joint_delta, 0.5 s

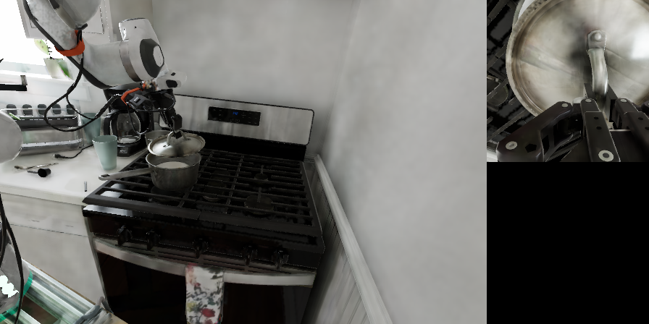R joints -119 33 110 -140 -55 136 54, 518 -100 249, 32 -11 -94, 43 90 4, 14. Camera -118 -605 525, 85 33 -42, 40 -91 9

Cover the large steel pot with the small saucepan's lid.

R527471449477472553526486
